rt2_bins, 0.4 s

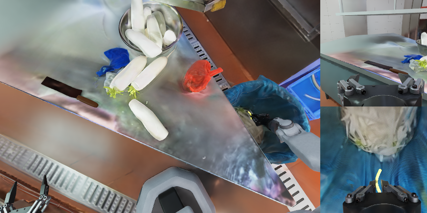R 246 -709 -274, 49 -15 -86, -3 98 -18, 13. L 420 330 197, 93 -26 -27, -27 -96 1, 90. Camera 282 -60 770, 27 -14 -95, -47 -88 0

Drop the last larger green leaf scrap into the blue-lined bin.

0 124 121 115 128 127 125 255 128 128 128 128 128 128 0
